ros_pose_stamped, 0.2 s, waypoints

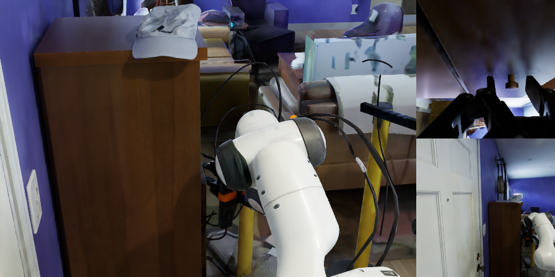R 763 313 -59, 58 82 0, 1 0 100, 42. Camera -639 126 749, 89 11 -44, 12 -99 0
pose: {position: {x: 0.7632, y: 0.3133, z: -0.0585}, orientation: {x: 0.217, y: 0.675, z: 0.673, w: 0.211}}
gripper: {position: 0.0417}

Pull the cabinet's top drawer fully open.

pose: {position: {x: 0.7633, y: 0.3125, z: -0.0577}, orientation: {x: 0.215, y: 0.677, z: 0.671, w: 0.213}}
gripper: {position: 0.0323}
